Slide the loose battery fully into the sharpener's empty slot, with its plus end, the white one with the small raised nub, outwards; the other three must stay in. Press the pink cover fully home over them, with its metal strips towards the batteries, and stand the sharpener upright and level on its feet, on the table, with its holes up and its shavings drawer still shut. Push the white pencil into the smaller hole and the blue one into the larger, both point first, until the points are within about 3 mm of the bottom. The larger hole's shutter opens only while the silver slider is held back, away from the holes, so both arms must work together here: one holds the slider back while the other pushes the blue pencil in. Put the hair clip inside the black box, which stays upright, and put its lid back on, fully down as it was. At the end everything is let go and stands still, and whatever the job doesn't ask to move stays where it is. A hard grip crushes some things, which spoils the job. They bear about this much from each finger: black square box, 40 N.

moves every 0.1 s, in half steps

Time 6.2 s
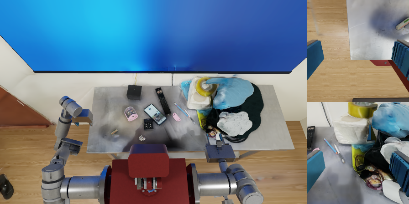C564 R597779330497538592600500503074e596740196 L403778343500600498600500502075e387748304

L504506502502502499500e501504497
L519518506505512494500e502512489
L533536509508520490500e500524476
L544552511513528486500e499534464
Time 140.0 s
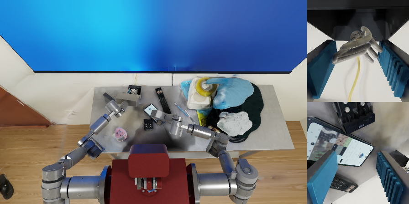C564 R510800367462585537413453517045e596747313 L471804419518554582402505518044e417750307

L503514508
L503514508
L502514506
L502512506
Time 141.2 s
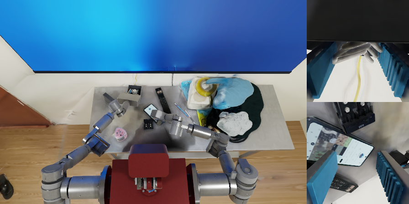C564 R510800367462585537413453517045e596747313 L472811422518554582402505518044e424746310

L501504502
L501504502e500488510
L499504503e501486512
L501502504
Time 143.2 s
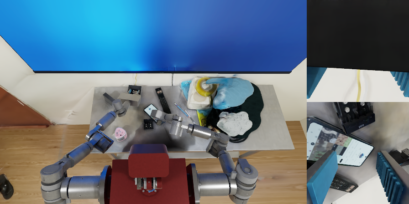C564 R510800367462585537413453517045e596747313 L472814423518554582402505518055e429741313

hold
hold
hold
hold
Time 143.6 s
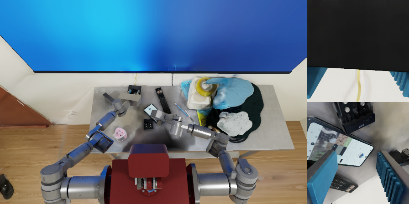C564 R510800367462585537413453517045e596747313 L472814423518554582402505518055e428741313

L499488496
L498478489
L495484486
L495486486
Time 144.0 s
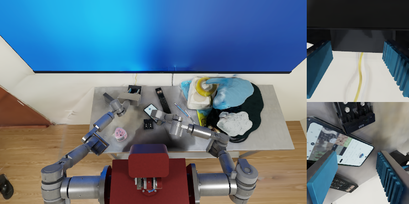C564 R510800367462585537413453517045e596747313 L472809422518553583402506518055e422746311

L496478488
L496480488
L496480488
L496478488
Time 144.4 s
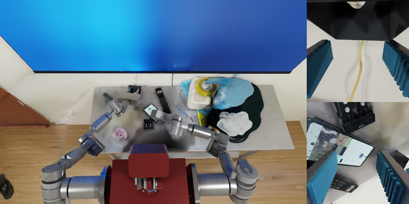C564 R510800367462585537413453517045e596747313 L472803420518553583402506518055e417748310

L495480489
L498490494
hold
hold
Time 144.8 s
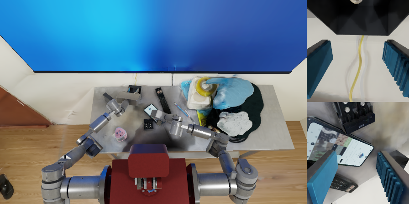C564 R510800367462585537413453517045e596747313 L471801419518553583402506518055e416749309

hold
L495494503500496500500e503502498
L484476511501490497500e508502497
L469454522499480491500e514504495
L448438526495470489500e523502494
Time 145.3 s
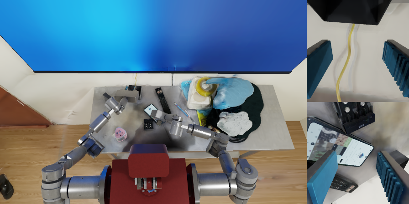C564 R510800367462585537413453517045e596747313 L466795422511554584401509507055e418749308

L429434520493464486500e529504492
L412444507488462482500e531504488
L401460491481460479500e535502488
L399478473475460478500e538500488
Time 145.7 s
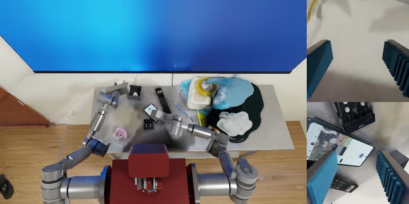C564 R510800367462585537413453517045e596747313 L446785422495563578405521477054e424750306

L404496457474462479500e538500488
L418510445475468478500e534500486
L436518442476474480500e530500487
L455520449480480485500e523498491
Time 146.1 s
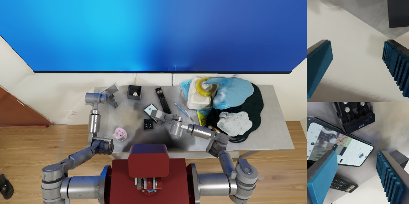C564 R510800367462585537413453517045e596747313 L430787411489577563417528452054e431750304

L476512468489488491500e514498495
L492504488497496495500e506500498
hold
hold
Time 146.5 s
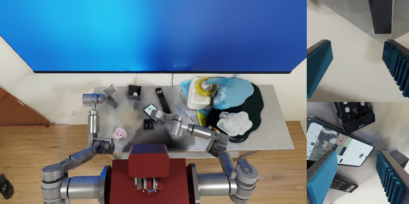C564 R510800367462585537413453517045e596747313 L428787408489579561419528448054e432750303

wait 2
L496502501497498499500e501496504
L480510499492496496500e498488511
L465520495489492491500e495482518
L460526491483488485500e495474525
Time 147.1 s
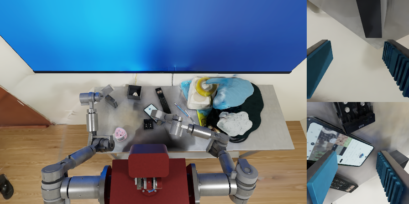C564 R510800367462585537413453517045e596747313 L424791407491584554423529443054e432747306

L466528487478486479500e496462532
L481522484479486473500e496458532
L500518483480490468500e497456531
L521510485482494464500e496454529
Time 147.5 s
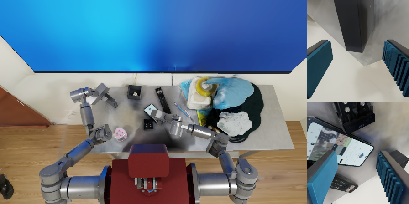C564 R510800367462585537413453517045e596747313 L422796403506592540435533432054e431738312

L538500488487496463500e498456526
L543492492490498468500e499462520
L541488496493500476500e499470516
L528488498497500485500e500480510
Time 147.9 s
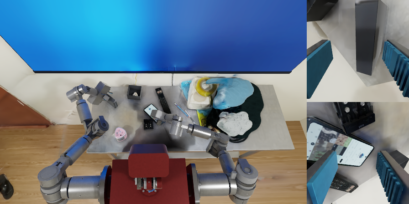C564 R510800367462585537413453517045e596747313 L430795401524591533443541429054e431731316

L512494499498500494500e501492504
hold
hold
hold
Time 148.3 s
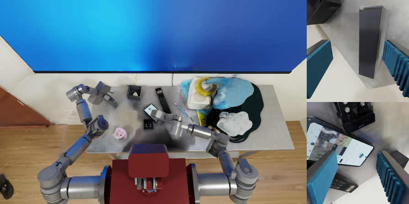C564 R510800367462585537413453517045e596747313 L431795401526591533444542429054e431731316

hold
L498508501502500499490
L498514501502500499490
L500512500
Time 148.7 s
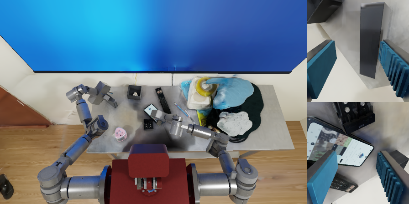C564 R510800367462585537413453517045e596747313 L431796402526590534444543429046e431731316

L500512500e513490501
L500512500e516486501
L501504502
L500504500
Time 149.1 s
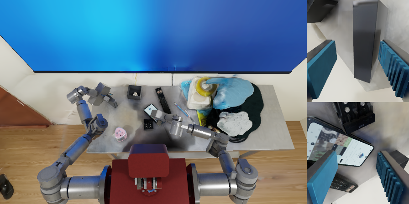C564 R510800367462585537413453517045e596747313 L430798401526590534444543429046e432730316

L500508500
L500508500
L500508500e510492500
L500508500502500499500e513490501
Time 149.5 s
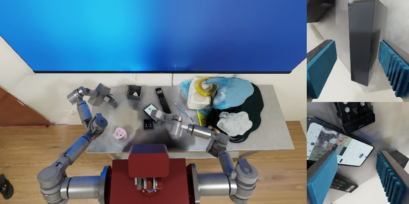C564 R510800367462585537413453517045e596747313 L430800401526590534444543429045e432729317

L500504500
L503504501
L501504502
L500504500
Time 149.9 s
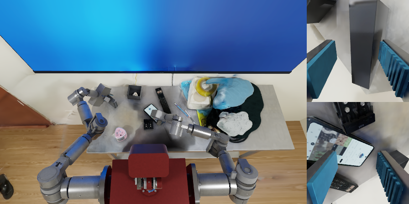C564 R510800367462585537413453517045e596747313 L431801401527590534444544429045e433729316

L500504500
L500504500
L500504500
L500506500e507492503
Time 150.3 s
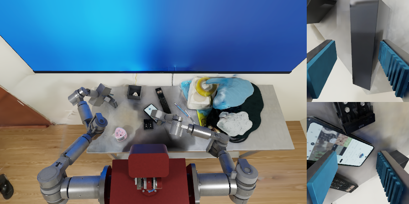C564 R510800367462585537413453517045e596747313 L431802401527590534444544429045e433729317

L500506500e507490503
L500504500
L500504500
L500504500
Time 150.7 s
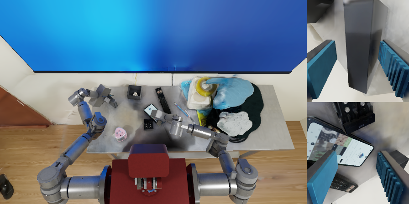C564 R510800367462585537413453517045e596747313 L430803401527590534444544429045e434728317

hold
hold
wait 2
L502506499503500501500
L502510499
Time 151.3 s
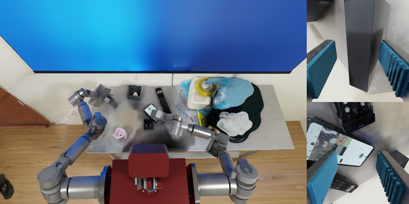C564 R510800367462585537413453517045e596747313 L430803402526590536444544430045e434728316

L502508499500498500495
L500502500500498500495
L502500499500500500489
L502500499500500500489
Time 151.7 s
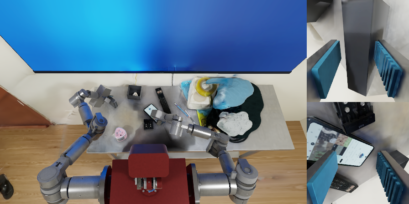C564 R510800367462585537413453517045e596747313 L430804402526590536445545430035e434729316

L500500500500500500489
L500500500500500500492
L498500501500500500495
L500500500500500500495
L500500500500500500495
L500488500500500500505
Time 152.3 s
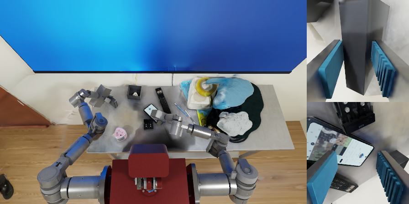C564 R510800367462585537413453517045e596747313 L430803402526590536445544430030e435729316

L500478500
L500476500
L500476500
L500474500
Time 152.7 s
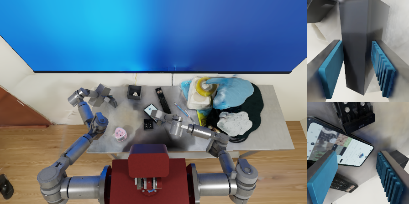C564 R510800367462585537413453517045e596747313 L431799401526590535445544429030e436727316

L501474502
L501486502
hold
hold
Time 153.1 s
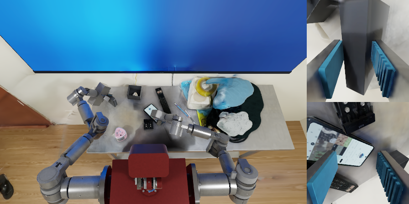C564 R510800367462585537413453517045e596747313 L431797401526590536445544429030e437726316

hold
L494500502501502502500e498502501
L481504501502506511500e496508498
L465506502506514520500e497516495
L452508504510522529500e494524492
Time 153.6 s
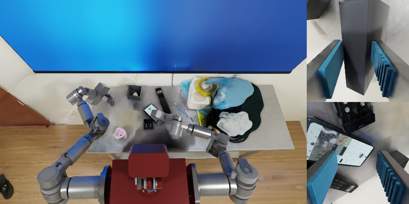C564 R510800367462585537413453517045e596747313 L426797402520591537435541436030e436728316

L444506507511528536500e490530490
L441502509511536544500e489534488
L444496514512544550500e489538484
L453490516513548554500e491542480
